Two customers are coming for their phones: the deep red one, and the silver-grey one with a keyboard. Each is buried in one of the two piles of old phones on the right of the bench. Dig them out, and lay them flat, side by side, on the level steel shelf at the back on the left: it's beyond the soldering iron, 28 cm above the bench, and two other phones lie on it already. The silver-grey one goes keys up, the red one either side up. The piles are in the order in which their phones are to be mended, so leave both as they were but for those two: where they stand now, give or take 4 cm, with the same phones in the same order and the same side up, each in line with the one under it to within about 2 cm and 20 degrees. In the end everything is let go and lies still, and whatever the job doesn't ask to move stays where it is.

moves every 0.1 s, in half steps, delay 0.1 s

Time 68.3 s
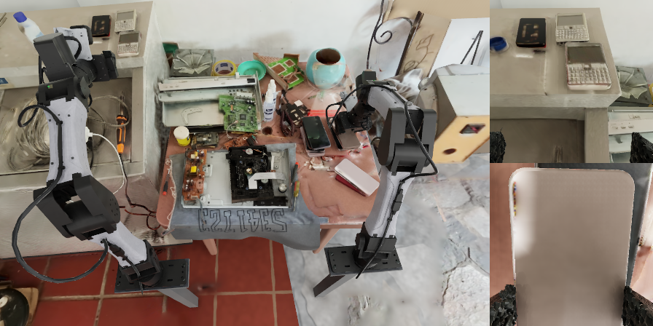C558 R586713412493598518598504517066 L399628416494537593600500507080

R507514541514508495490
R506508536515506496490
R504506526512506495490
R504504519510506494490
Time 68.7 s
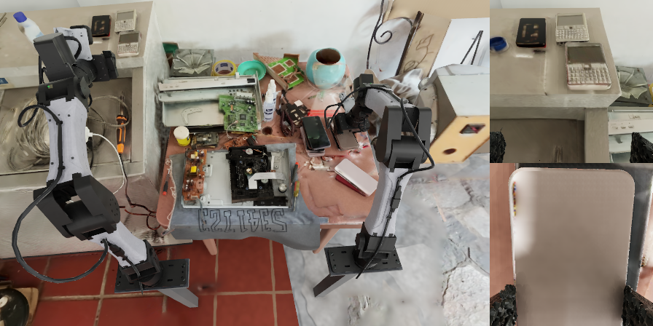C558 R587716415493598520599504515066 L399628416494537593600500507080

R503502515507504496490
R503502515507504496490
R503502515505504495490
R503502513505504495490
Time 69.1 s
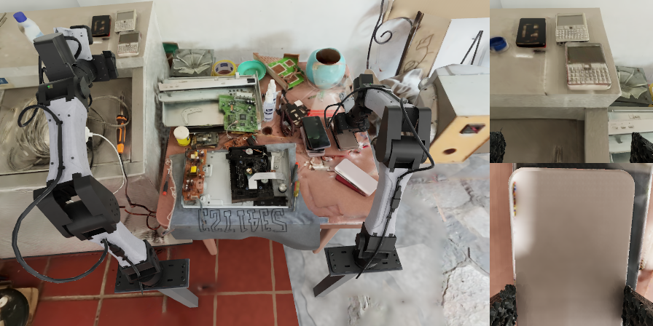C558 R587717415494598521599503514066 L399628416494537593600500507080

R503502513505502495490
R502502511
R502502509
R501502504
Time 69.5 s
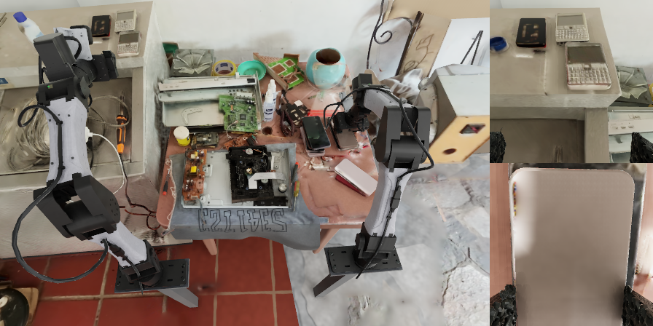C558 R587717417496597523599501513066 L399628416494537593600500507080

hold
hold
hold
hold
R500502498500500502516
